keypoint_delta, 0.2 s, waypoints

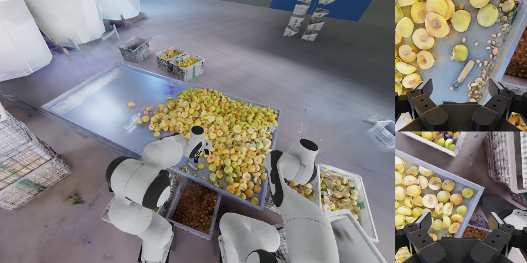R 455 828 363, -1 100 0, -5 0 -100, 85. L 19 965 587, 1 99 11, -14 11 -98, 85. Camera 1545, 2 76 64, 100 -2 0

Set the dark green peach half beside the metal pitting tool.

done
